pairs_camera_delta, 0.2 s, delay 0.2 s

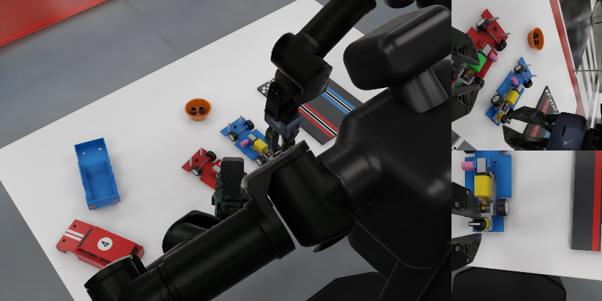R 137 7 1421, -1 60 80, 66 60 -45, 22. L 24 68 1325, 6 -36 93, 100 4 -5, 29. Camera 1170, -1 -62 -78

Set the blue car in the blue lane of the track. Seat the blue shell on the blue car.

R: position x=-1 y=-18 z=-20 rotation rx=-0.1 ry=+2.0 rz=+2.5 grip=+1 | L: position x=-29 y=-2 z=+5 rotation rx=-2.5 ry=-0.8 rz=-1.5 grip=+51
